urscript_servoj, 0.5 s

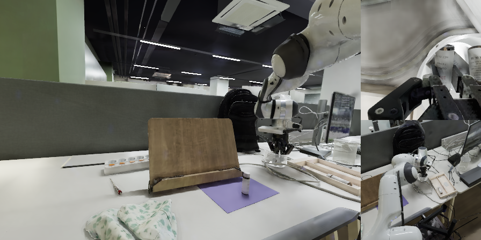R joints -25 66 -27 -65 28 122 40, 547 -503 43, -7 1 -100, 100 -7 -7, 23. Camera 51 311 305, 92 -39 -10, -38 -92 5
servoj([-0.4278, 1.1490, -0.4730, -1.1399, 0.4848, 2.1274, 0.6982])
rq_move(190)

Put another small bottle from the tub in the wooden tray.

servoj([-0.4289, 1.1556, -0.4730, -1.1282, 0.4818, 2.1269, 0.6997])
rq_move(255)
